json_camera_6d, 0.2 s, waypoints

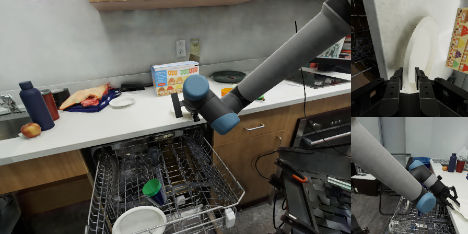R 78 -29 773, 7 20 98, -22 -95 21, 20. Camera 366, -7 -89 -45
{"arm": {"position": [0.078, -0.029, 0.773], "rotation": [-0.973, 0.228, 0.024, -0.218, -0.952, 0.213], "gripper": 0.020}}

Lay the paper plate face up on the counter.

{"arm": {"position": [0.077, -0.033, 0.756], "rotation": [-0.973, 0.228, 0.026, -0.217, -0.953, 0.211], "gripper": 0.020}}
